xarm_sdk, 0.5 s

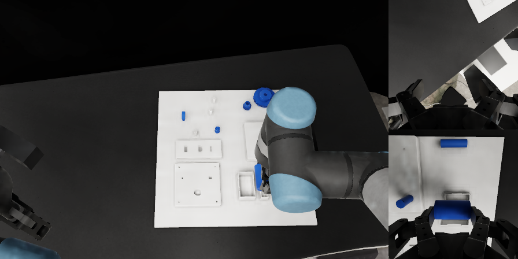R 407 -205 84, 0 0 -100, -98 18 0, 55. L 331 249 317, 0 -2 -100, -66 -75 2, 85. Camera 116 16 900, 47 -9 -88, -20 -98 0
right.set_servo_cartesian([407.4, -205.1, 83.8, 180.0, 0.1, -100.2])
right.set_gripper_position(546)
left.set_servo_cartesian([330.8, 248.9, 316.6, 179.0, -1.0, -41.7])
left.set_gripper_position(846)

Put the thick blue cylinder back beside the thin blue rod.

right.set_servo_cartesian([391.5, -277.9, 66.5, 180.0, 0.1, -100.3])
right.set_gripper_position(147)
left.set_servo_cartesian([330.7, 248.7, 316.4, 179.0, -0.9, -41.7])
